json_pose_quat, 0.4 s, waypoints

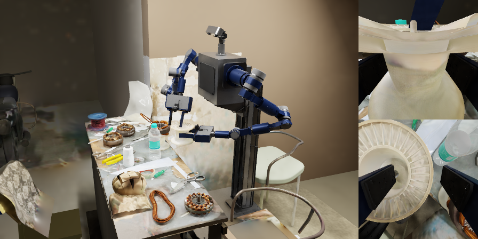R 311 50 214, 26 27 -93, 71 -70 0, 64. L 277 91 169, 82 -56 -6, -57 -82 0, 74. Camera 896 1742 897, -32 -88 -34, -94 34 0
{"right": {"position": [0.311, 0.050, 0.214], "rotation": [0.073, -0.905, -0.380, -0.176], "gripper": 0.064}, "left": {"position": [0.277, 0.091, 0.169], "rotation": [0.202, 0.695, -0.216, 0.656], "gripper": 0.074}}

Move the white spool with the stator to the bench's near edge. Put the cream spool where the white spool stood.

{"right": {"position": [0.294, 0.012, 0.294], "rotation": [0.073, -0.905, -0.380, -0.175]}, "left": {"position": [0.302, 0.118, 0.164], "rotation": [0.188, 0.699, -0.197, 0.661], "gripper": 0.033}}
